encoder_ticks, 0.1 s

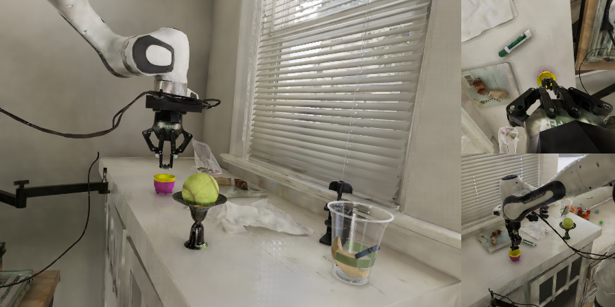R joints 22 -13 11 -134 3 123 -55, 393 261 85, 0 0 -100, -100 4 0, 24. Camera 317 -591 241, 29 95 -13, 96 -28 9
2299,1903,2176,520,2079,3444,1418,24

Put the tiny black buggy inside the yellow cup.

2298,1915,2182,526,2081,3450,1433,0
